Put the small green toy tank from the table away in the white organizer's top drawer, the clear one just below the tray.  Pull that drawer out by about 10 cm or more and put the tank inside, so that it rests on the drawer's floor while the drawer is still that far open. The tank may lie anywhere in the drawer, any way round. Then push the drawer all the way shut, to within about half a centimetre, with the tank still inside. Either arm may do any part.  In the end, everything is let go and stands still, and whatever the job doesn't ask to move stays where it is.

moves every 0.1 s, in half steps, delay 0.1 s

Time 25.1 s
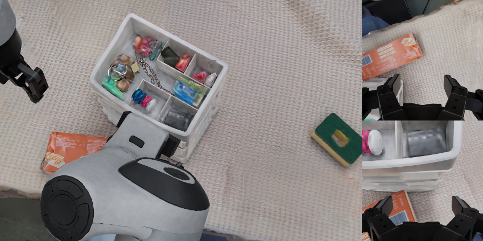C572 R492674293523589539586500449085e541547201 L435652317493599489414500551061e413551213

R496490491
R496490491
R496488489 Le480504504
R496490491 Le476506505
R499494496
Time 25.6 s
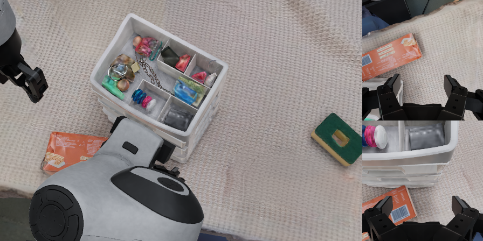C572 R491672290523589539586500449085e542548198 L435652317494599488414501551061e413551214

hold
hold
hold
hold
hold
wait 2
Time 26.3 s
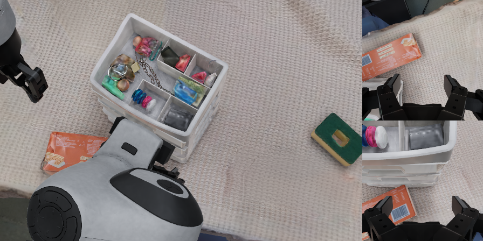C572 R491672290523589539586500448085e542548197 L435652317493599488414500551061e411551214

hold
hold
hold
hold
hold
